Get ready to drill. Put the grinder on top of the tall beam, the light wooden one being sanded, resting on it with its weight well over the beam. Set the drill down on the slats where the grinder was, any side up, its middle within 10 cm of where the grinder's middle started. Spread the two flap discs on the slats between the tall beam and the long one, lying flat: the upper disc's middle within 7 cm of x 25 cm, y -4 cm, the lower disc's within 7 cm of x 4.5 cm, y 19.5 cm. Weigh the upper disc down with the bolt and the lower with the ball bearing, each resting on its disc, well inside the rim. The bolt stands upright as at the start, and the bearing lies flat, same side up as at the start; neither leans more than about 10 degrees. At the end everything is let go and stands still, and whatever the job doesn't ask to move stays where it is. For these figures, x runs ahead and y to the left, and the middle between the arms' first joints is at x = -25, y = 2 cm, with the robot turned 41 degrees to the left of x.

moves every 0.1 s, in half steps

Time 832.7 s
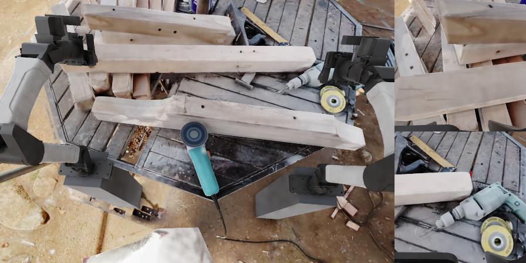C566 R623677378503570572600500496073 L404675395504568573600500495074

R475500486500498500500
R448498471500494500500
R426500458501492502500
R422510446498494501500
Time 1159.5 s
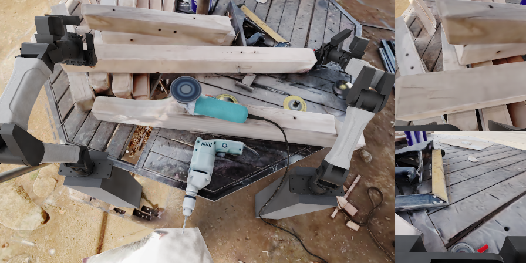C566 R642723449447535577581496558035 L403675396503568574600500495074

R495512496
R495512494
R496512493
R496512493
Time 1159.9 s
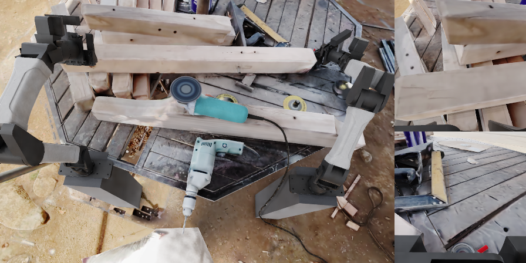C566 R642723449447534578582496557035 L403675396503568574600500495074

R496512493494502501490
R496512493494500501490
R497512495494500501490
R497510495
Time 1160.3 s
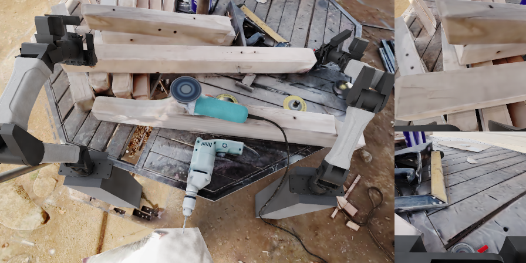C566 R642723449448534578582496557035 L403675396503568574600500495074

R497510495
R511500487494500501490
R527488479494500501490
R541488474494500501490
R545490474
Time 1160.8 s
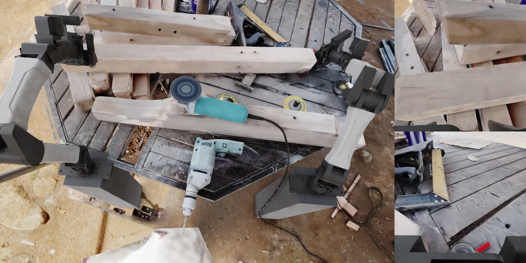C566 R642724448447536577582498557035 L403675396503568574600500495074

R551490478
R551490480
R544490486
R533490490
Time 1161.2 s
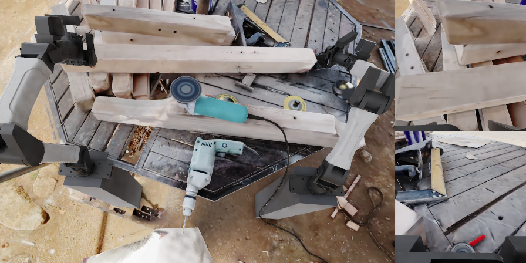C566 R647724445447536577582499557035 L403675396503568574600500495074

R526490493
R523494497
R521500498
R521506498
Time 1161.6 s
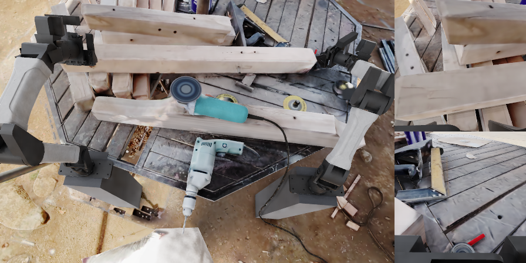C566 R647724445447536576582499557035 L403675396503568574600500495074

R521512498
R521514498
R521514498
R521514498
R521514498
R521514498
R520514499
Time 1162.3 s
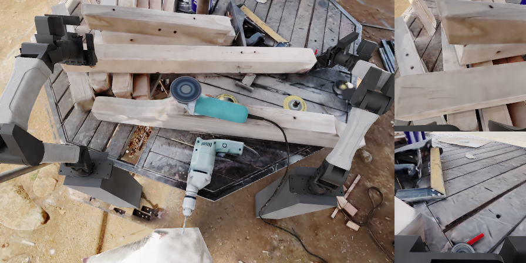C566 R648724444447536577582498557035 L403675396503568574600500495074

R515514499
R505514502
R499512503
R494510505
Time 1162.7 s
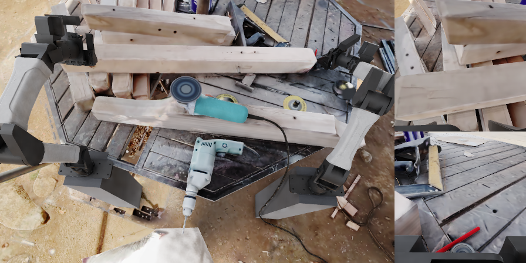C566 R651725444447536577582498557035 L403675396503568574600500495074

R494500505
R494498505
R494498505
R496498505
hold
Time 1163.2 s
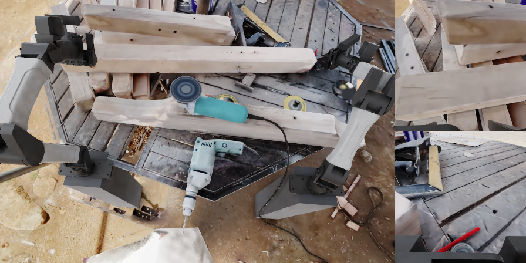C566 R651725444447536577582498557035 L403675396503568574600500495074

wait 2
R489500506
R482498509
R473498514
R467498515
R465498516
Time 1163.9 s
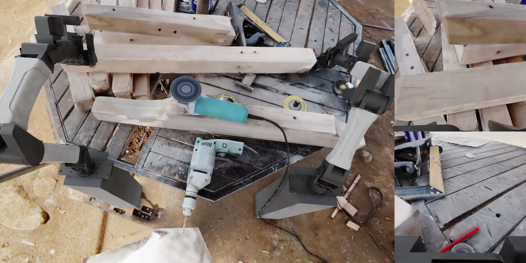C566 R647725445447536577582497558035 L403675396503568574600500495074

R471498513
R476498510
R482498509
R484500508
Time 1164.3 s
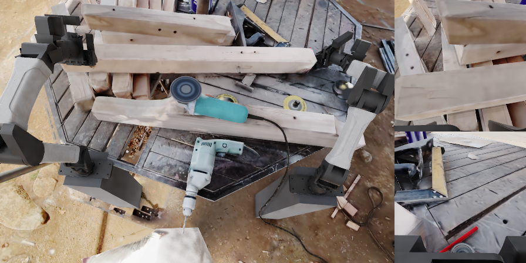C566 R644725447447536577581497558035 L403675396503568574600500495074

R481500508
R483498507
R487500505
R492500502
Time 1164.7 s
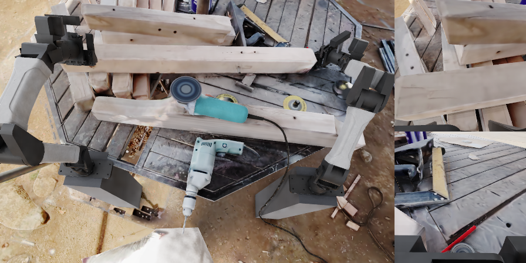C566 R642725448447536577582497558035 L403675396503568574600500495074

R496498500
hold
hold
hold
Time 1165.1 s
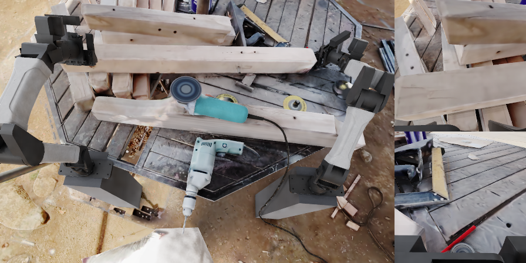C566 R642725448447536577582498557035 L403675396503568574600500495074

hold
hold
hold
hold
